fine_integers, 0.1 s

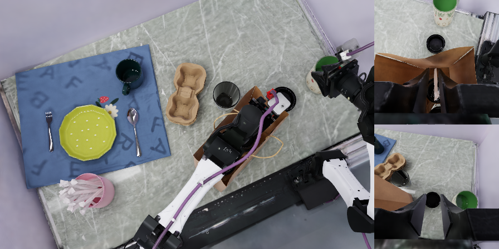R 246 -323 349, 89 13 -43, 14 -99 0, 30. L 217 -161 263, 27 -82 -50, -95 -30 -1, 20. Camera 66 139 1309, 20 -8 -98, -42 -91 -1
24603,-32338,34912,-25883,-1767,-16340,3010,21694,-16091,26321,18594,-13690,10849,2029

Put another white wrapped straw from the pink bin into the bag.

24604,-32339,34913,-25879,-1777,-16358,3058,21710,-16120,26312,18594,-13690,10849,2068
